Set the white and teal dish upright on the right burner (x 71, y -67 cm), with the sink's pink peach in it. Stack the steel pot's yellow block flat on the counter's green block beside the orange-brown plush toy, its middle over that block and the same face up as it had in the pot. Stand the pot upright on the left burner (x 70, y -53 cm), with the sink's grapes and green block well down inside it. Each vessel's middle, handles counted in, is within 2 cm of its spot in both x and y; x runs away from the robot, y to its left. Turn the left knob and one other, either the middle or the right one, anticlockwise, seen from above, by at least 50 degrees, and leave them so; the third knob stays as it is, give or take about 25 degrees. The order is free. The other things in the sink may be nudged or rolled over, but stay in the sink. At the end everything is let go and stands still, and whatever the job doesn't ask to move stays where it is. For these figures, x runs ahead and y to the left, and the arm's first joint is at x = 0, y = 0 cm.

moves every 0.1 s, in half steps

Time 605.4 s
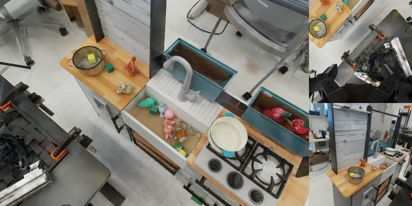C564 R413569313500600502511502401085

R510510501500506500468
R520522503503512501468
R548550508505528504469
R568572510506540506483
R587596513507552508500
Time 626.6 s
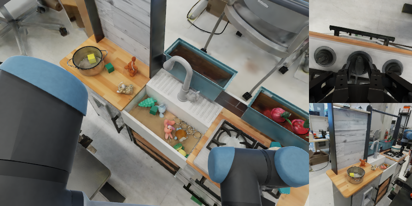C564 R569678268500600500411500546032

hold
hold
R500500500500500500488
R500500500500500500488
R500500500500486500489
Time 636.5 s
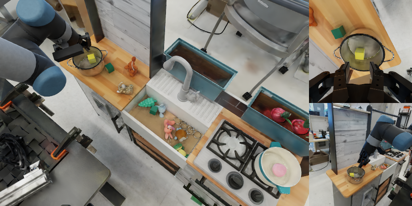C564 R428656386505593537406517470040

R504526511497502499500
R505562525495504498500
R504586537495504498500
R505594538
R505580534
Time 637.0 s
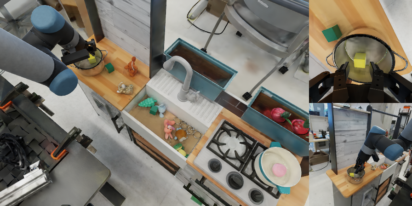C564 R429669392506594535405517472040

R505556522
R503542517
R501528511
R501526511
R502516508
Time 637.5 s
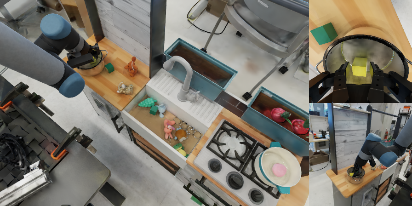C564 R429680396506594535405516472040

R500508504
hold
hold
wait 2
R501500502500502500460
R501500502500502500460
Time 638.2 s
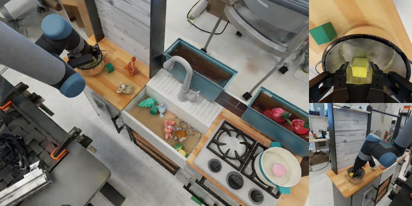C564 R429680396506593535405517472034

R500500500500500500461
R500500500500500500472
R500486500500500500471
R502472499500502500471
R502438499500498500490
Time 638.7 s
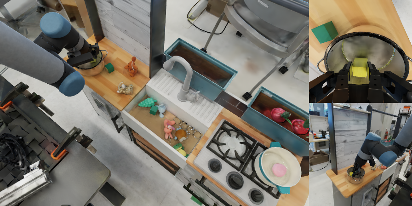C564 R429677396506594535405516473029

R503412498
R514414492499492498490
R525434488499488498490
R557452471500474500490
R580450458500464500490
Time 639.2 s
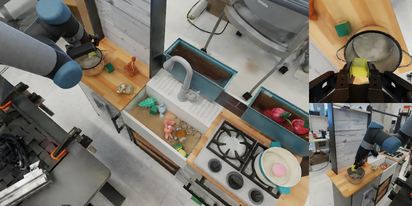C564 R433664394504594534408516465029

R600462446502458499490
R601476448502458499490
R575500463502472499490
R546514479502484499490
R515516494
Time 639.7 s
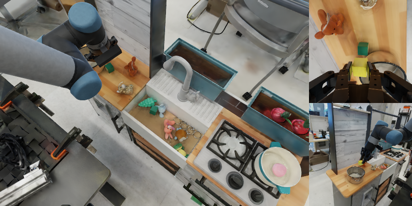C564 R451662384494594534420516442029

R508506498
R504498500
R504498500
R503498501
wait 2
R501514502
R501528502500498500490
R501540502
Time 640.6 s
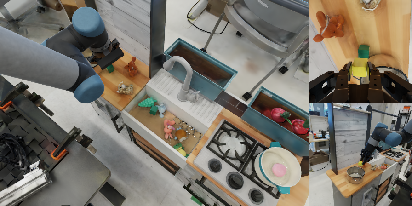C564 R452665384494594535420517442029

R501542502
R501534502
R501528502
R498520501
R498520501
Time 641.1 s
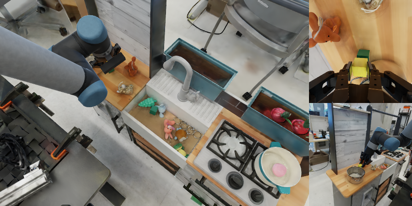C564 R452672384494594535421517441029

R497512499
R497508499
hold
hold
hold
R498502501500498500514
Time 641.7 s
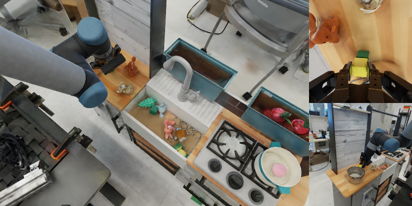C564 R452673384494594535421517441029

R498502501500498500511
R500502500500500500511
R499500498500500500506
R500484500
R499470498
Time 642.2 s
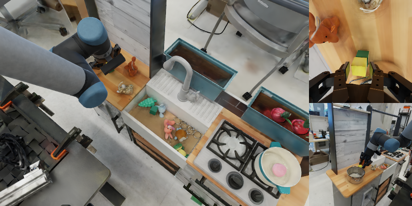C564 R452673384494594535421517441040

R506444494498504501500
R510428490499508503500
R533444468498520505500
R550470449499530507500
R573500422498546513500
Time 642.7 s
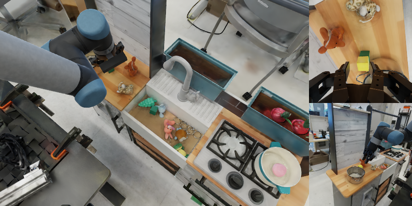C564 R457664378494594534413512452040

R585506411497556515500
R594514402496562518500
R594522402495562516500
R591532401495560516500
R590540404497560515500
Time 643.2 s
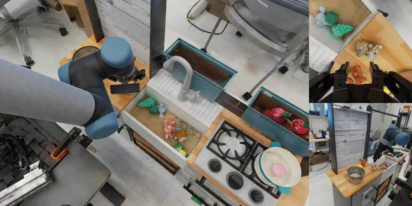C564 R477668357498594533400500496040

R590548406498558517500
R591554408498558517500
R585554414499554514500
R579552419498552513500
R557538443500538509500
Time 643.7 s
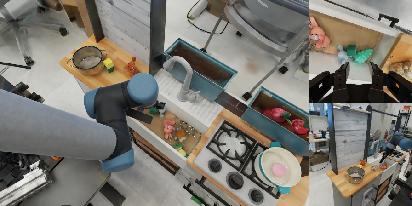C564 R495680338501595532408488537040

R542526460499526507500
R517510481499510503500
R510504490
hold
hold
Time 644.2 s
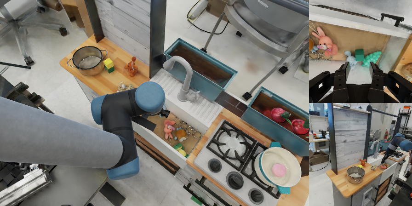C564 R498682335501595532411487544040

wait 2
R502514503501502502500
R502528508501504502500
R504564519502506503500
R504586528503508505500
R501594531503506505500
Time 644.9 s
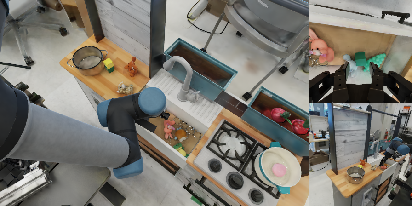C564 R499691337500595533413484546040

R499582531
R498558522
R501542518
R500528512
R500526512
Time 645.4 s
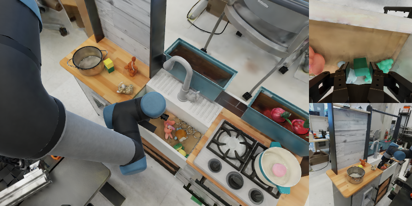C564 R499705342500594533414483548040

R498516508
R500508504
hold
hold
hold
R499500503500500500460
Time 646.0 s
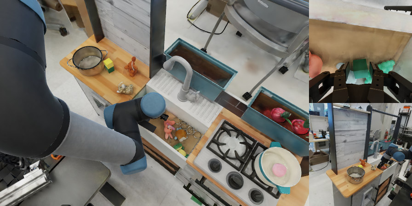C564 R499706342500594533414483548040

R499500503500500500460
R498500501500500500461
R500500500500500500472
R497488495500500500471
R495476491500500500471
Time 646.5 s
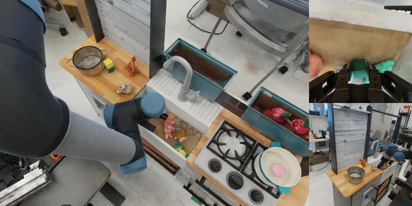C564 R499706342500594533414483548029

R488444479
R485420474
R474396487
R466390505500502496490
R452382536499502494490
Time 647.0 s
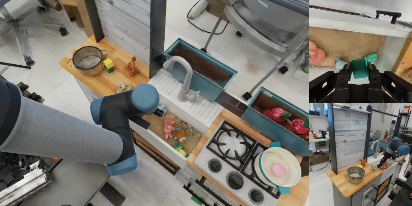C564 R494690340500594533414483548029

R440378552496502493490
R428382572497500495490
R421388576497502495490
R410408585499502494490
R403422589499502494490
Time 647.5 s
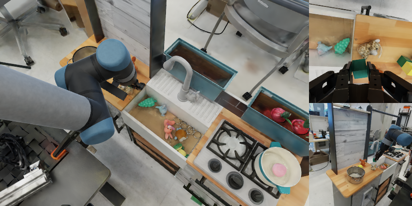C564 R475666356505595531414488550028

R395446595499502494490
R393458599497502495490
R389470601496502493490
R388474599496502493490
R388478599498502492490
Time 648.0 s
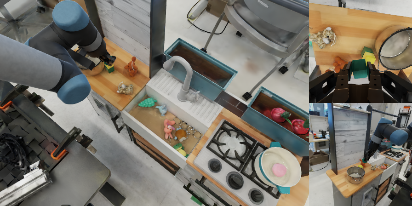C564 R453659376508596528414493551028

R388480599498502492490
R400490592498502492490
R412500581499502494490
R446518551
R470526528
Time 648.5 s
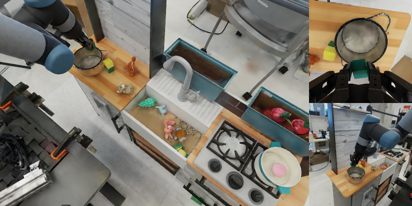C564 R431659395513596526415498552028

R493520508
R497508506
hold
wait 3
R500514500
R500530500
